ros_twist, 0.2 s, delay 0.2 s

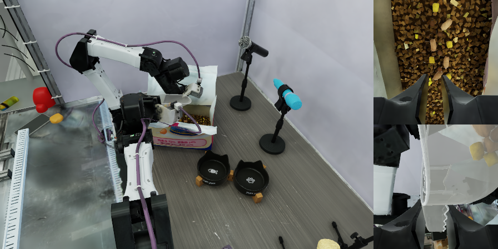R 84 117 315, 46 87 -19, 4 -23 -97, 26. L 228 181 148, 41 -24 -88, -47 -88 2, 15. Camera 8 -529 843, 24 65 -72, 94 -34 0

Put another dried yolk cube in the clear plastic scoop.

right_twist: {linear: {x: 0.000, y: 0.000, z: 0.000}, angular: {x: 0.00, y: 0.00, z: 0.00}}
right_gripper: {position: 0.000}
left_twist: {linear: {x: 0.002, y: 0.000, z: 0.004}, angular: {x: 0.00, y: 0.00, z: 0.00}}
left_gripper: {position: 0.016}
